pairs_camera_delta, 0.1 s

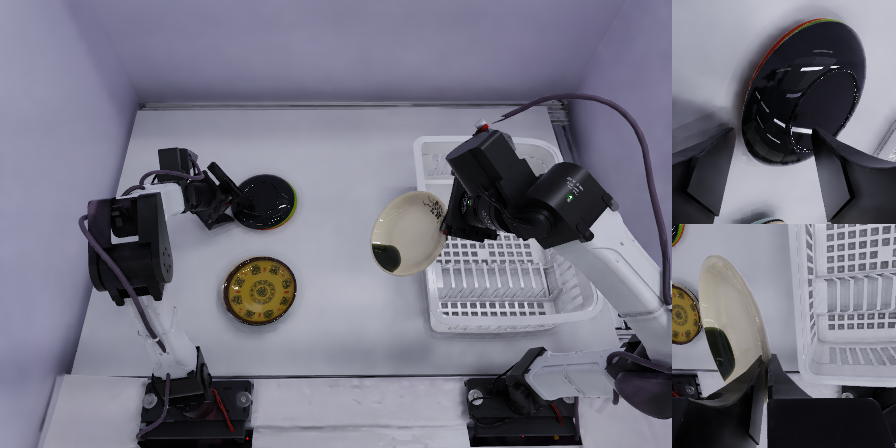R 176 0 757, -16 -9 98, 97 20 17, 5. L -230 -39 1101, 35 -7 93, 67 -68 -31, 62. Camera 968, 0 -50 -87

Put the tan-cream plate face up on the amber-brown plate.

R: position x=-43 y=+1 z=+11 rotation rx=+0.5 ry=-4.7 rz=+3.2 grip=-5 | L: position x=-9 y=-7 z=-26 rotation rx=-0.1 ry=-1.6 rz=+1.2 grip=+1
